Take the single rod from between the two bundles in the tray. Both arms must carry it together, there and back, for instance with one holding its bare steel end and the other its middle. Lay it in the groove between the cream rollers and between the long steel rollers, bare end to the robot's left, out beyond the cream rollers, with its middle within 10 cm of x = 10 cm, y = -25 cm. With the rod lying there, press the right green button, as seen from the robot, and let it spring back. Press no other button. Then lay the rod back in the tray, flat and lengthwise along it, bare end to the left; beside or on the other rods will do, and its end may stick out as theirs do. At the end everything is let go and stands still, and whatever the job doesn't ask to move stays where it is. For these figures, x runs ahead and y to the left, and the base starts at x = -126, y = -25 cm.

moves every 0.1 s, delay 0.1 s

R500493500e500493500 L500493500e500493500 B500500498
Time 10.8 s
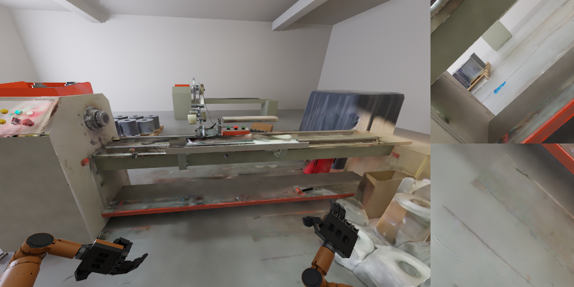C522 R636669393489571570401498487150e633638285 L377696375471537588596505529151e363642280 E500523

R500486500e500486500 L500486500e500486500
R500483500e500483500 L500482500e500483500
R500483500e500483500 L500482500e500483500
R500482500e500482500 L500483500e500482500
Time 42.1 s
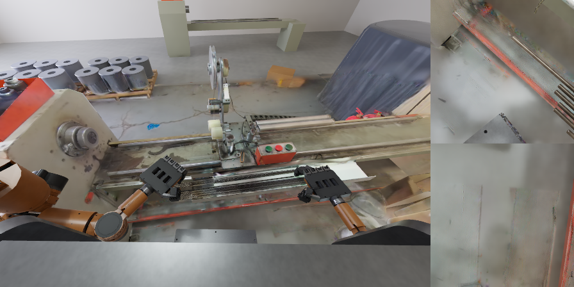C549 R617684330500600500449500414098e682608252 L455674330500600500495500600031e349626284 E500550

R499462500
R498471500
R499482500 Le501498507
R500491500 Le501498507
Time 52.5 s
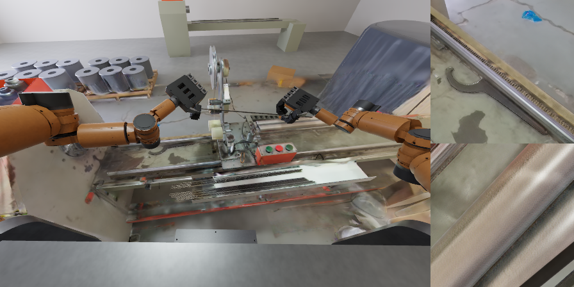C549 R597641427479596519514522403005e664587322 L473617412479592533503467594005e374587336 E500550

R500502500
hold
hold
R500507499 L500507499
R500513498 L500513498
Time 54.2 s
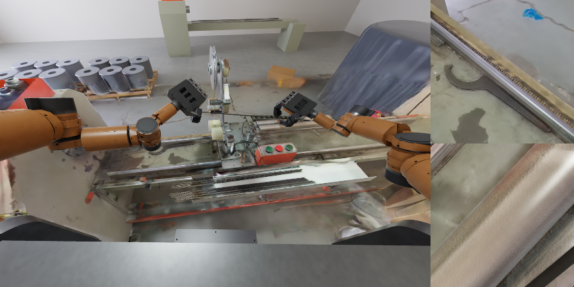C549 R598647426479596519514522403030e659591323 L473622412479592532503467595005e374591334 E500550

hold
hold
R500496499 L499507499498499499500
R500492498 L498514499495499498500
R500482498 L497526499492498495500
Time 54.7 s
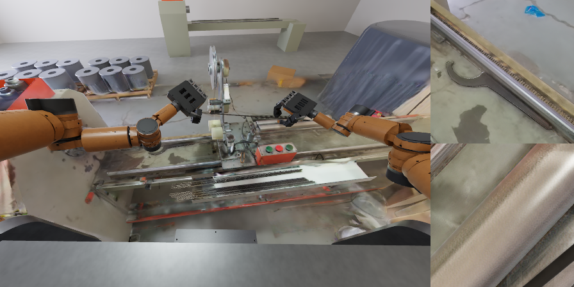C549 R597645426480596518514522403030e662589322 L473625411480594529502471596005e374592333 E500550

R500474498 L495536499490498493500
R504478489499500499500 L494537499489498494500
R506485481498500497500 L494535499488498495500
R509493469496499496500 L497530499488499495500
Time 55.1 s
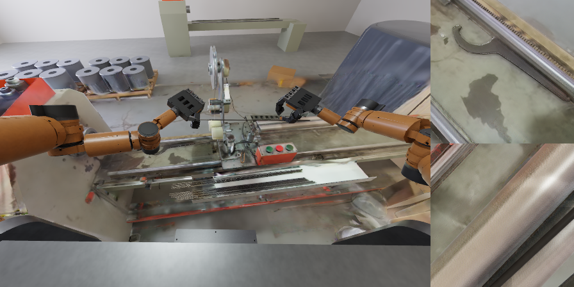C549 R598637422481597517515520403030e671583319 L471638411488598514497486599005e373596331 E500550

R512500459495499495500 L498526499490499495500
R515503453495500493500 L498522499494499496500
R515503448494499493500 L498520500496500497500
R515504448493499493500 L498515500498500498500
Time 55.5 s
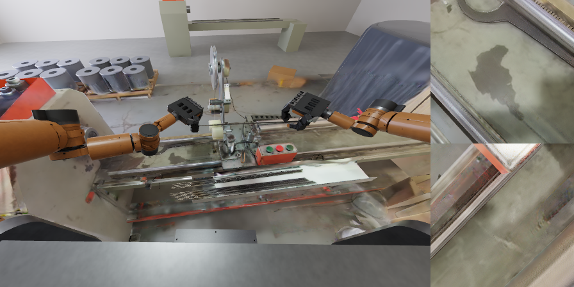C549 R603637403490599509517511402030e685575308 L471649410495600501495499600005e374599329 E500550

R515505449494500493500 L498510500
R511512460496500495500 L500504500
R508521468496499496500
R505523479497499498500
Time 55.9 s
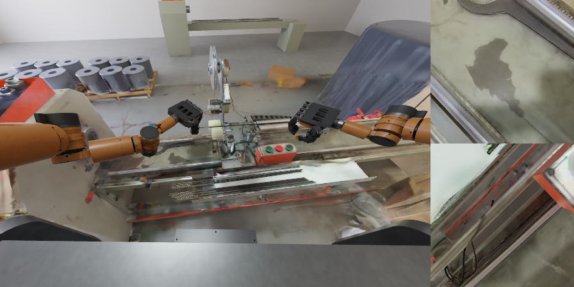C549 R608642384499600502519502402030e693567298 L470653410496600500495500600005e374602328 E500550

R503522488
R501516494
R500509497
R500504499
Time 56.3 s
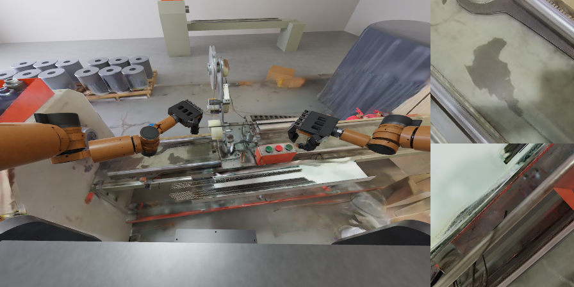C549 R609650379500600500519500402030e693569297 L470653410496600500495500600005e374602328 E500550

hold
hold
hold
L500500500500500499525
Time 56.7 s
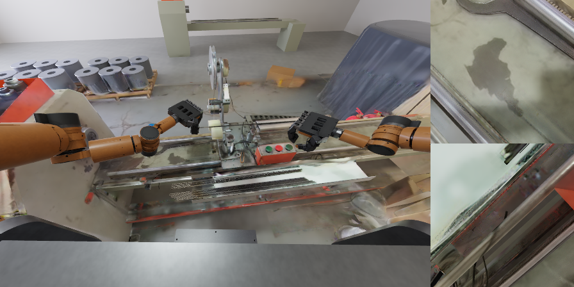C549 R609650379500600500519500402030e693569298 L470653410496600500495500600005e374602328 E500550

L500500500500500499525
L499501500500500500507
hold
hold
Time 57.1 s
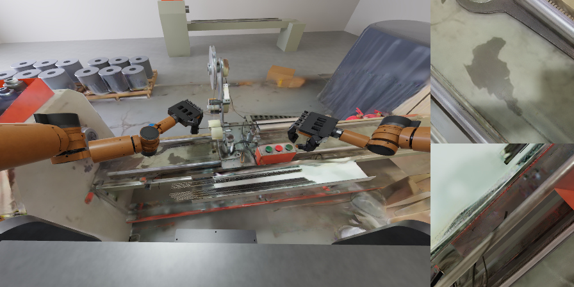C549 R609650379500600500519500402030e693569298 L470653410497600500495500600030e374602328 E500550

hold
L500496499
L500492498500500499500
R500508500 L502483498
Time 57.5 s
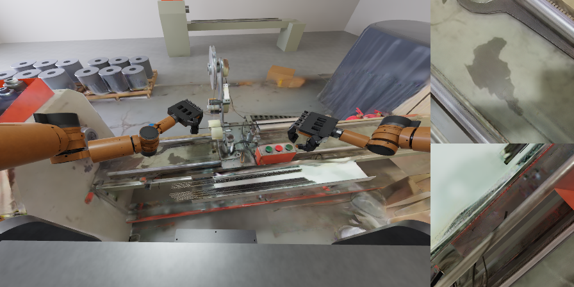C549 R609650379500600500519500402030e693570298 L470651410498600499495500600030e373601328 E500550

R500515500 L503477499
R499520499 L512476500
R499521499 L519478502
R500518499 L519480502
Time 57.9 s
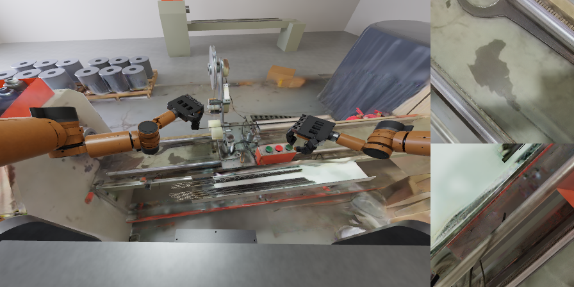C549 R609657379500600500519500402030e692573299 L473643410498600499495500600030e374597331 E500550

R500515500 L518482502
R500511500 L513487501
R500509499 L508492500
R500505500 L503496500
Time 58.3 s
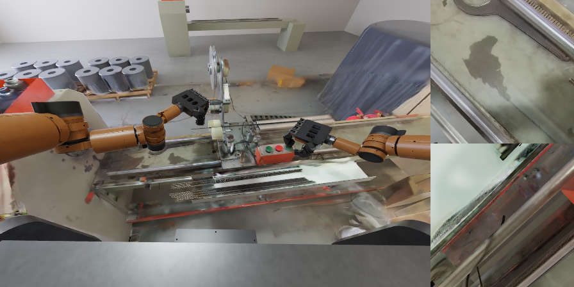C549 R609663379500600500519500402030e690577300 L480636411498600500495500600030e380593333 E500550

L501499500
hold
hold
R500493500
R500485500
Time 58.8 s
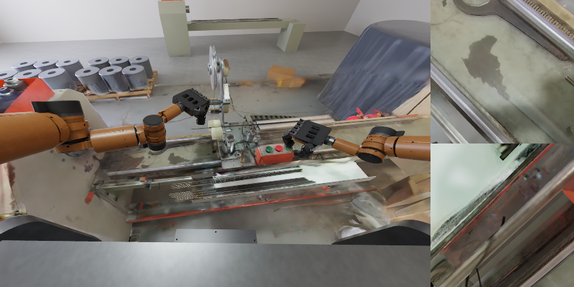C549 R609663379500600500519500402030e690577300 L480636411498600500495500600030e380593333 E500550

R500466502
R500451503
R498449513502501501500
R496453522503501502500
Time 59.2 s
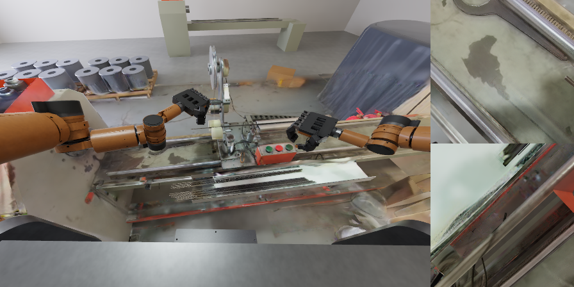C549 R608647380500600499519500402030e693570298 L480636411498600500495500600030e380593333 E500550

R492468540505500505500 L496507500
R489484555508500507500 L492514500
R487495556507501507500 L487522499
R487501554506501508500 L485527498
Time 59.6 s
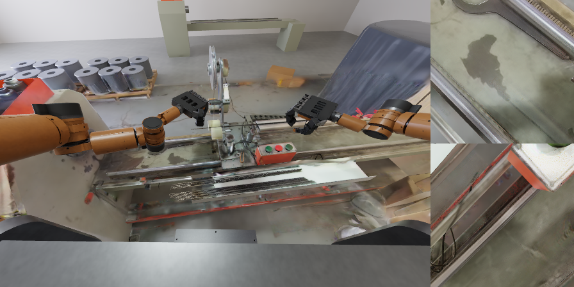C549 R605636402490599509517511402031e686573306 L477641410499600500495500600030e378596331 E500550

R488502546506501507500 L485529500
R490503540505501505500 L487529500
R492502532503500504500 L492525501
R493501525503500503500 L496522502
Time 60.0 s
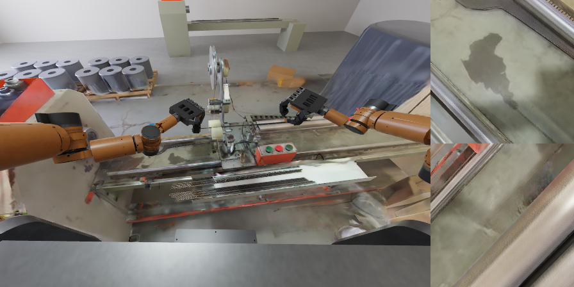C549 R601637420482597516515519403031e675581316 L473653410498600500495500600030e376602327 E500550

R496501517502500502500 L498516502
R497501509501500501500 L499510502
R499500505 L500504501
hold
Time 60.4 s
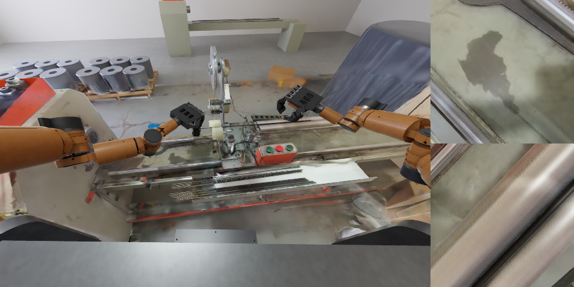C549 R600637425480596518514522403031e668584320 L472658411498600500495500600031e377605326 E500550

hold
hold
L500500500500500499478
L500500500500500499478
hold
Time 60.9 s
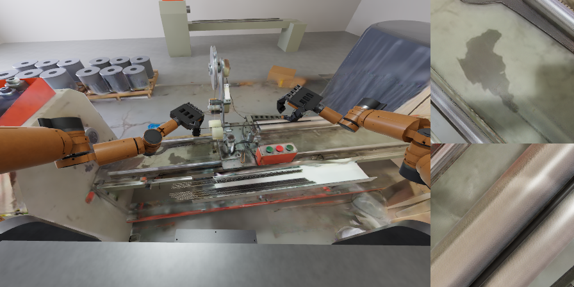C549 R600637425480596519514522403031e668584321 L472658411499600500495500600005e377605325 E500550

hold
hold
hold
L500493500500500501500
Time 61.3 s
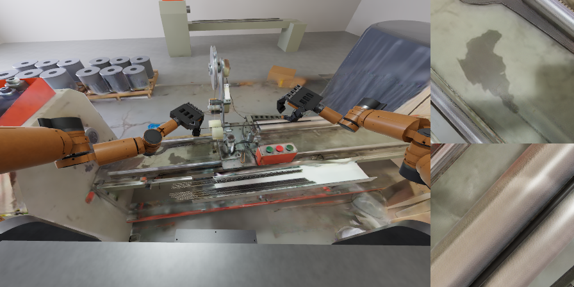C549 R600637425480596519514522403031e668584321 L472658411499600500495500600006e377605326 E500550

L500487501
L502475501503501502500
L502465501505501505500
L504463500508501505500
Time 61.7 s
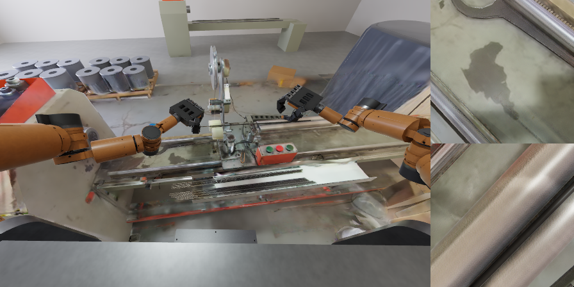C549 R600637425480596519514522403031e668584321 L472650412494600503496497600006e376602328 E500550

L505463500511501505500
L505464500512501507500
L506463500512502507500
L505466499510502505500
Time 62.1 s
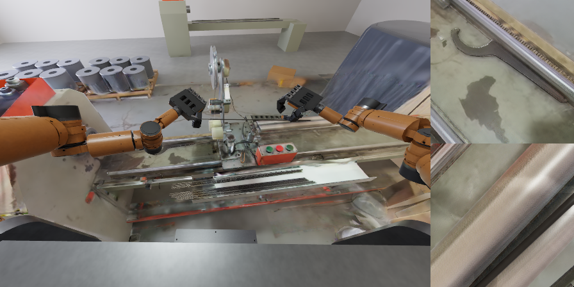C549 R600637425480596519514522403031e668584321 L474634412485597520498480598006e376596332 E500550

L504469500509501505500
L503479500507501504500
L503488499504501501500
L501494500
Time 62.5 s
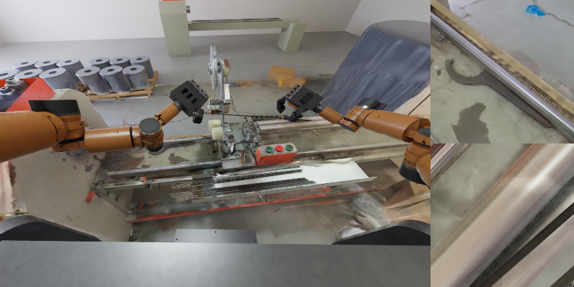C549 R600637425480596519514522403031e668584321 L475623412479592532502468595006e377592334 E500550

hold
hold
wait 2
R499507500
R499515500
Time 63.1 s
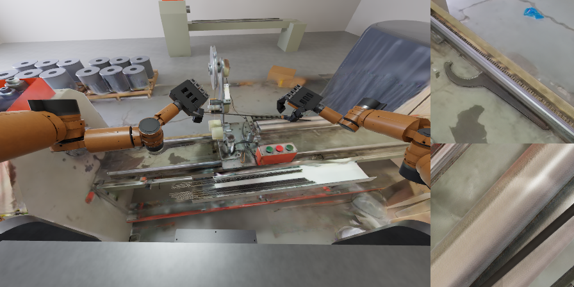C549 R600638425480596519514522403031e667585321 L475622412479592532502468595006e377592334 E500550

R499519501
R499519502
R499515502
R499510502
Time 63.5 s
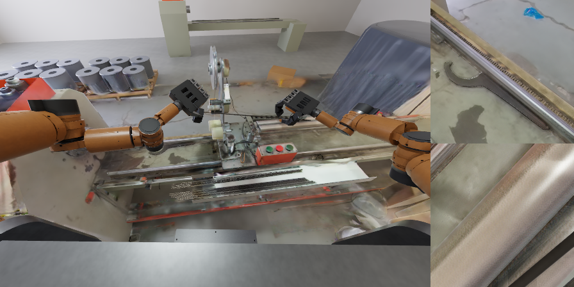C549 R599645426480596519514522403031e662589322 L475622412479592532502468595006e377592334 E500550

R500505501
hold
hold
hold
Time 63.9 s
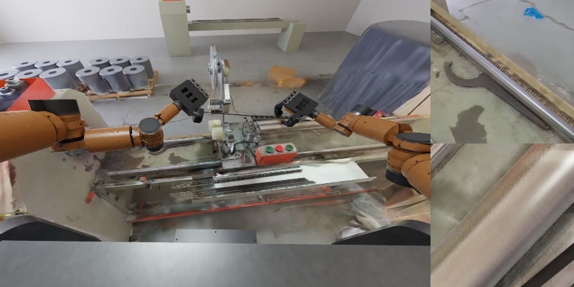C549 R599647426480596519514522403030e659591323 L475622412479592532502468595006e377592334 E500550

R500500500500500501478
R500500500500500501478
hold
hold
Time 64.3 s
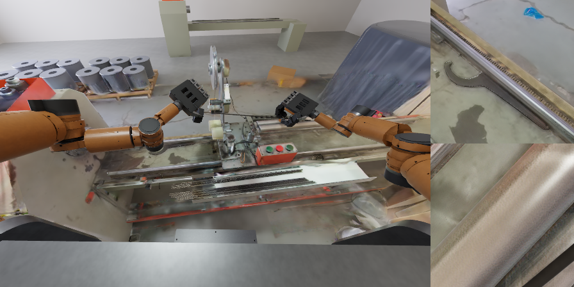C549 R599647426479596519514522403005e659591323 L475622412479592532502468595006e377592334 E500550

hold
R500496500 L499499499
R500492500500500499500 L499497499
R500484500500500498500 L499493499500500498500
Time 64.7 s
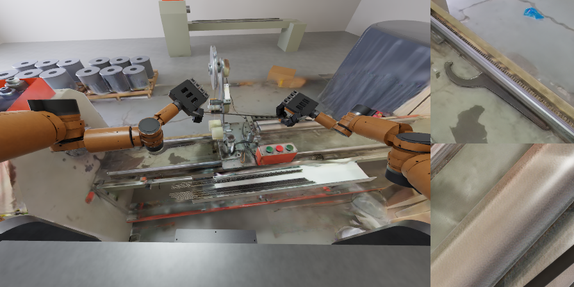C549 R599646426479596518514522403006e661590322 L475622411479592532502468595006e376592334 E500550

R500478500501500497500 L499490498500500497500
R501481500 L498492498
R501487500 L499495499500499499500
R501494500 L500498499e500505498
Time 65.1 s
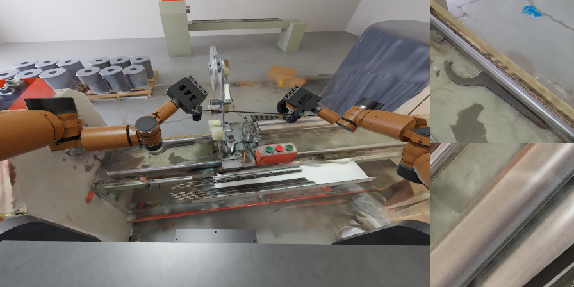C549 R599638426483597519515522404006e667584321 L474618411481593532500467595006e375591334 E500550

Le499505498
hold
hold
hold
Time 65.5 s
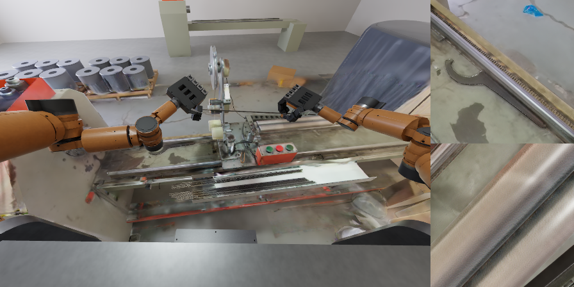C549 R599638426483597519515522404006e668584321 L474618411482593532500467595006e375592334 E500550

R496500492499500499500 L497501492500501499500
R493501485 L493503485
R487501468498499499500 L485507469
R481502454496499498500 L479509455501500499500
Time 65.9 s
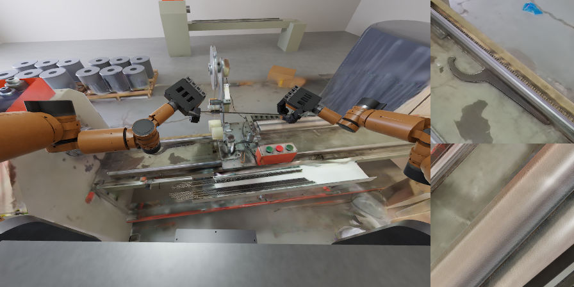C549 R596638418485597518516520403006e673583317 L471619403483593532500467594006e370594332 E500550

R478502446496499498500 L477511448
R478502445496499499500 L476511446500500499500
R479505442495499499500 L478512443499500498500
R481507444496499499500 L481514443
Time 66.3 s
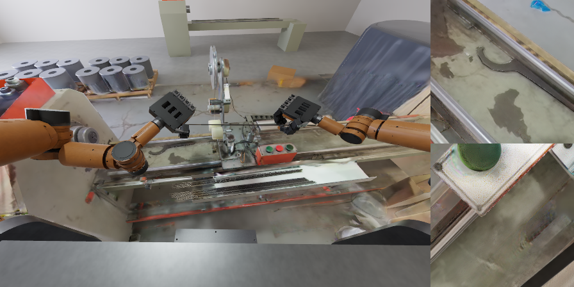C549 R586639395488598512517514403006e683583307 L461623380485593533499466594006e361600326 E500550

R484512443495498499500 L484516441500499499500
R487515445495498500500 L489518441
R490517446495499500500 L492519441e508523481
R491519446495499500500 L493519441499499500500e512523479
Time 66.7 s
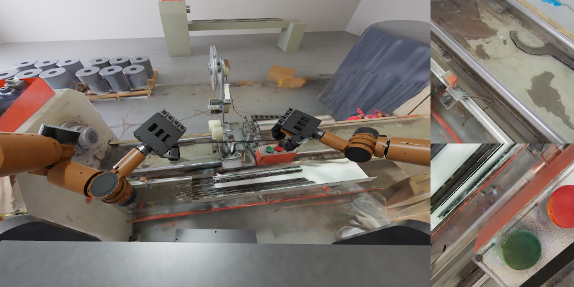C549 R581644374489599507520509402006e687586298 L455629358486593534498466594006e359609318 E500550

R491520445495498500500 L494519440
R491520447495498500500 L495520441499499500500
R493529457496498501500 L496525449499498501500
R495538466496498502500 L499529458499498502500
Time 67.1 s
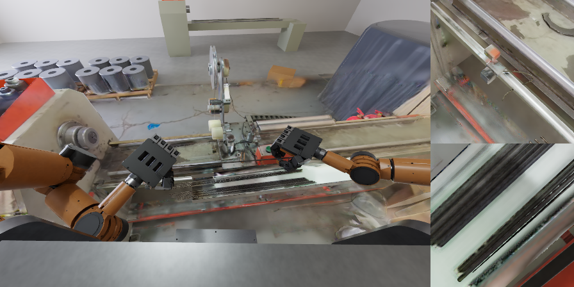C549 R576655350488599500523503403006e688593290 L452639330484593533495466594006e364621305 E500550

R498543481498498502500 L501530472499498503500
R499545491499498503500 L503531482499498503500e511509485
R499540496500498502500 L503527488499499503500e509506490
R500536498500498502500 L503524491500499503500
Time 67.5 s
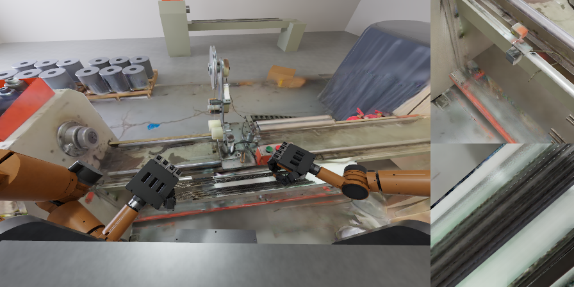C549 R576673345484599497525501403006e684600290 L452651321479593531494467594006e368626295 E500550

R500528499 L501521496
R499520499 L501518499
R499514500 L500513500
R500510500 L499509500
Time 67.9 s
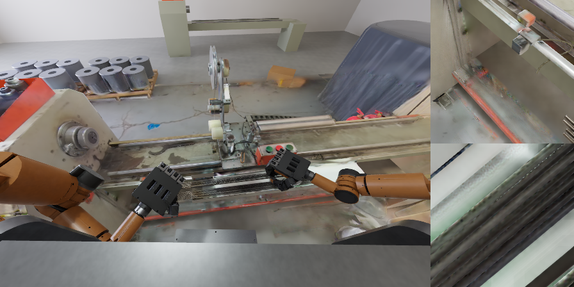C549 R576682344483599497526502404006e680604291 L453659320478592531494466594006e369628293 E500550

R500505500 L499505500
hold
hold
hold
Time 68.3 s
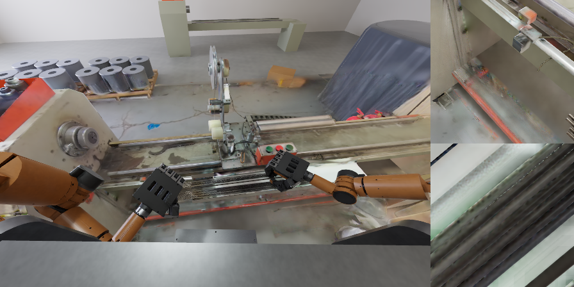C549 R576684344483599497526502404006e678605291 L453660320478592532494466594006e369628292 E500550

R500500500500500500513
R500500500500500500513
hold
hold
hold
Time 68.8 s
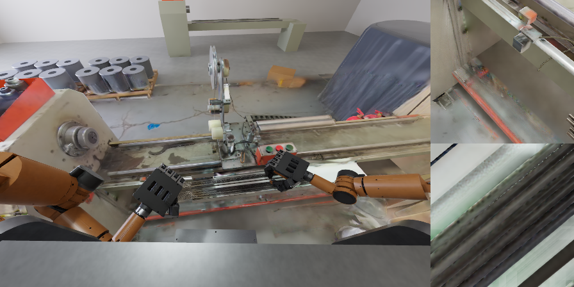C549 R576684344483599497526502404019e679605291 L453660320478592531494466594006e369628292 E500550

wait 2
R500496499 L499506502497500499500
R500493499 L498512505495500497500
R501487499 L496520509493501496500
R501481498 L494527512490501495500
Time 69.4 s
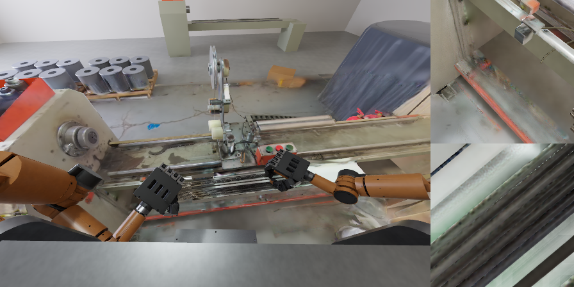C549 R575680344483599497526502404019e680603290 L452666322482595524493474596006e365626295 E500550

R501479499 L493528515489500494500
R500479499 L493527515490501494500
R500484500 L493526516490501495500
R501491500 L494526516490501496500
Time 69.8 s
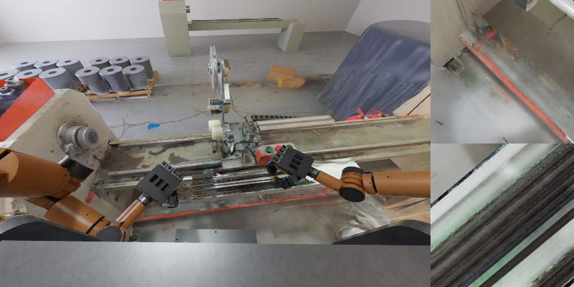C549 R575673343483599497526502404019e684600290 L450677327491599509493490599006e359623300 E500550

R501496500 L496523513493501496500
L496521509496501496500
L497515505
L498509503
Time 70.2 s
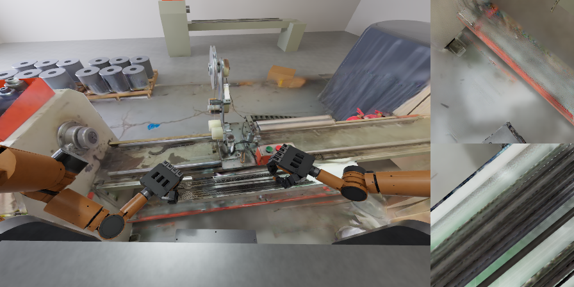C549 R575671343483599497526502404019e684599290 L448687332497600500494500600006e355619304 E500550

L500504501
hold
hold
hold
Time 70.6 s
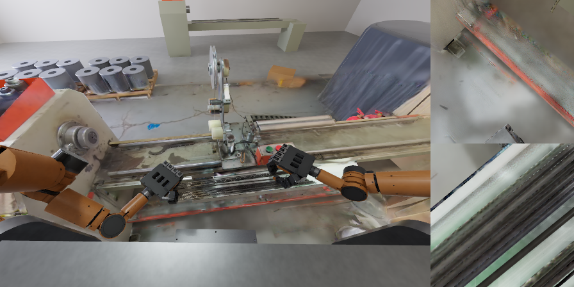C549 R576671343483599497526502404019e685599289 L448688332497600500494500600006e355620304 E500550

R503493500500501498500 L501500499500500499509
R506486501500502496500 L501500499500500499509
R511477501501503494500 L500497500
R515469501501504491500 L500493500
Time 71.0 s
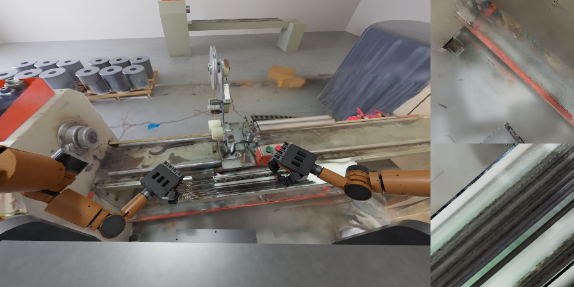C549 R578667344488599498524501403019e687596288 L449688332498600500494500600015e355619304 E500550

R513472501500503493500 L501484498501500499500
R510478501500502495500 L502476497502501498500
R507486501501502496500 L505469494504501498500
R504491499 L507464492506500499500
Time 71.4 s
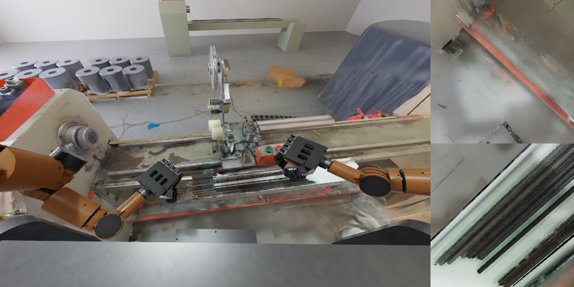C549 R583656345500600500520500402019e693590283 L449678331499600504495496600015e355619304 E500550

R502496499 L509469491506500499500
L509476491507500500500
Re499504496 L507484493505500500500
Re499505495 L505490495502500499500
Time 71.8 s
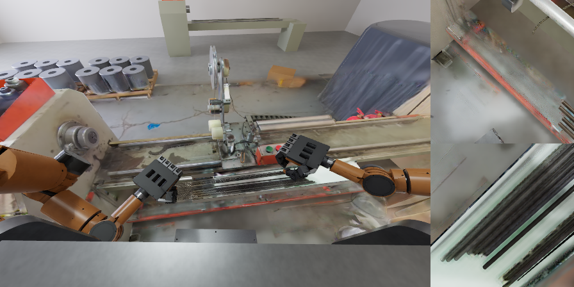C549 R584655344499600500520500402019e693589282 L452667328498599512495487599015e357620303 E500550

L502496498
hold
hold
hold
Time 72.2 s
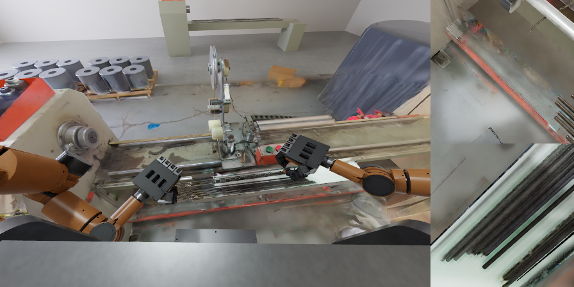C549 R584655344499600500520500402019e693590282 L453666327499599514495486599015e358621303 E500550

hold
hold
hold
hold
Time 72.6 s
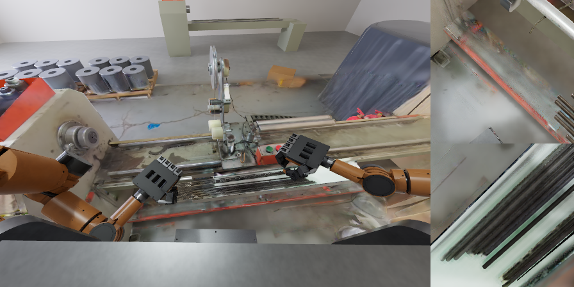C549 R584655344499600500520500402019e693590281 L453666327499599514495486599015e358621302 E500550

hold
hold
hold
hold
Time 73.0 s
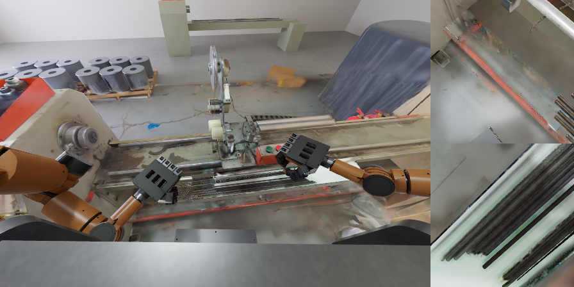C549 R584655344499600500520500402019e693590281 L453666327499599514495486599015e358621302 E500550

hold
hold
hold
hold
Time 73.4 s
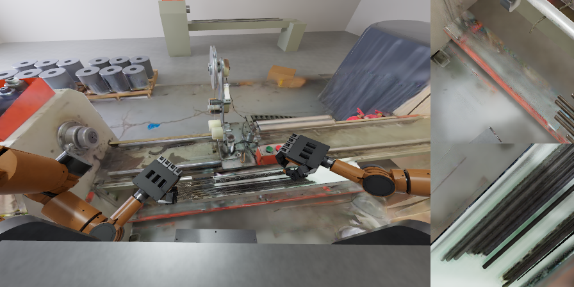C549 R584655344499600500520500402019e693590281 L453666327499599514495486599015e358621302 E500550

done
